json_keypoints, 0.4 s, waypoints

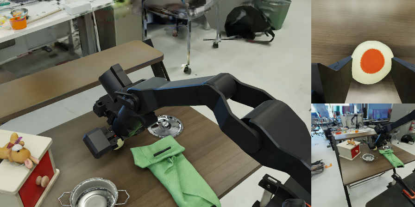R 643 -4 21, 54 -1 -84, 0 -100 1, 40. Camera 133 333 576, 59 -55 -59, -69 -73 0
{"arm": {"points": [577.8, -2.9, 121.5, 642.8, 25.9, 20.3, 642.8, -33.9, 20.9]}}

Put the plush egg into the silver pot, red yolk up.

{"arm": {"points": [561.2, 11.6, 178.0, 624.0, 40.0, 76.1, 625.6, -15.0, 76.5]}}
